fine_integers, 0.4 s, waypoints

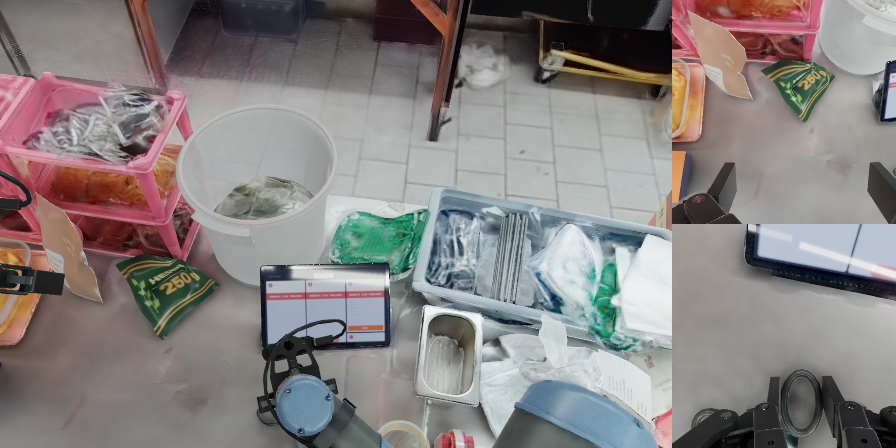R 416 39 29, 39 16 -91, 38 -92 0, 30. L 372 368 413, 46 -1 -89, 3 -100 2, 88. Camera 16 -93 1121, 58 8 -81, 14 -99 0
41560,3871,2923,-29323,-5872,-6448,3021,37197,36824,41251,30380,535,7337,8759

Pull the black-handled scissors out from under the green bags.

41388,3853,2391,-29370,-5889,-6414,1171,37196,36825,41253,30380,536,7338,8760
